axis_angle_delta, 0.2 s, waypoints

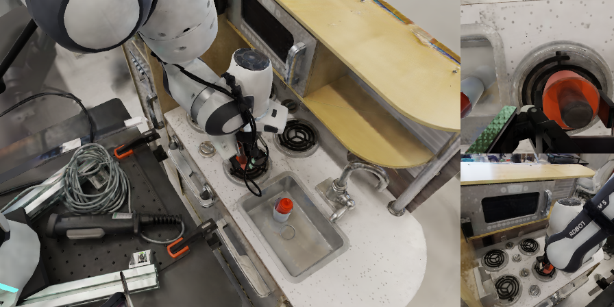R 547 48 51, -4 -1 -100, -1 100 0, 57. Camera 266 -373 883, 26 46 -85, 87 -50 0

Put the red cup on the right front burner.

position: 1.1 0.2 -0.3; rotation: 0.07 -1.00 0.03 1.9; gripper: 1.8
